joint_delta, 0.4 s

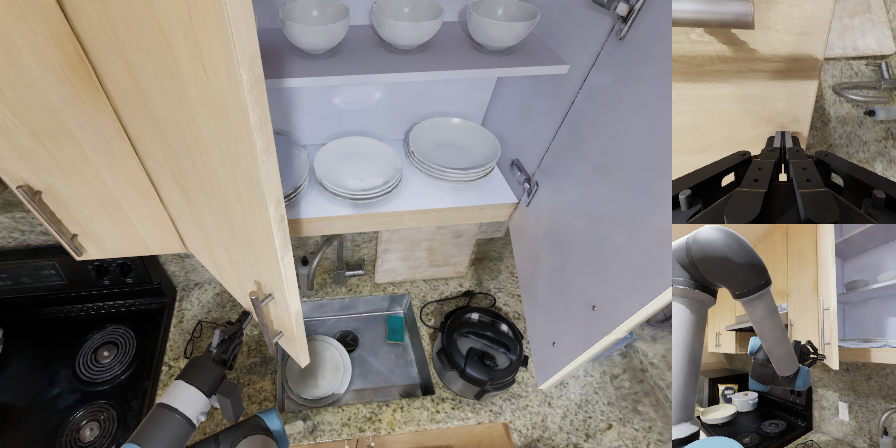R joints -156 -83 131 -213 -135 100, 482 168 772, 91 -37 -18, -16 7 -98, 1. Camera 153 -6 1432, 66 -1 -75, -2 -100 0

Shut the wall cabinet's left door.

R423488518473604468499
